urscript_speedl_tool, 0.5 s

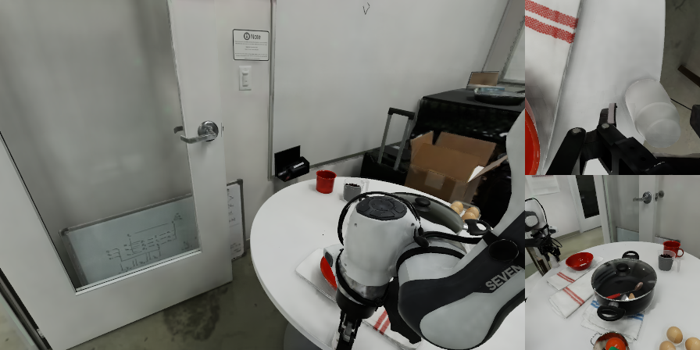R 182 559 328, 0 100 0, -45 0 -89, 68. Camera 602, 0 46 89, 100 -1 0

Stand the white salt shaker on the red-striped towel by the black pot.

speedl(in_tool([0.000, 0.000, -0.001, 0.00, 0.00, 0.00]), a=5)
rq_move(210)
